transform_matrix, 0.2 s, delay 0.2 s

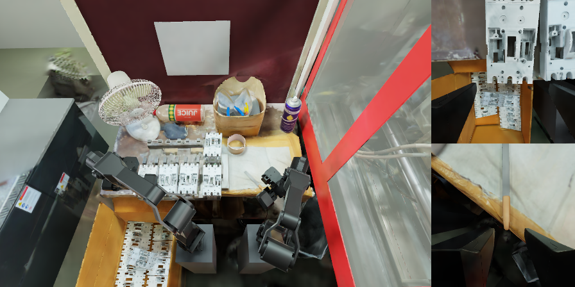R 193 -169 58, 27 24 -93, 63 -78 -2, 34. L 169 350 158, 17 -3 -99, -5 -100 3, 80. Camera -155 33 978, 53 2 -85, 1 -100 -2
right matrix: 0.729 0.629 0.269 0.193 0.582 -0.777 0.241 -0.169 0.361 -0.019 -0.933 0.058; gripper: 0.034
left matrix: 0.985 -0.051 0.167 0.169 -0.046 -0.998 -0.034 0.350 0.169 0.026 -0.985 0.158; gripper: 0.080

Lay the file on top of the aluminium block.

right matrix: 0.728 0.630 0.269 0.204 0.582 -0.776 0.242 -0.159 0.362 -0.019 -0.932 0.023
left matrix: 0.985 -0.051 0.167 0.169 -0.046 -0.998 -0.034 0.350 0.168 0.026 -0.985 0.158; gripper: 0.081
